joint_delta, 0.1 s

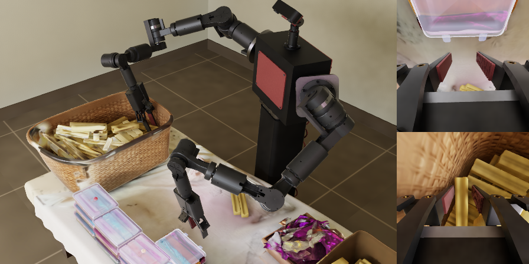R joints -34 50 58 -70 80 110 -93, 461 -277 127, -29 7 -95, 71 69 -16, 39. L joints 38 69 -72 -70 -59 114 -64, 459 365 73, -24 -9 -97, 36 -93 0, 54. Camera 865 1472 1313, -28 -78 -56, -94 34 0

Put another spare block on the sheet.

R499504498507497499492494 L500500500500500500500502
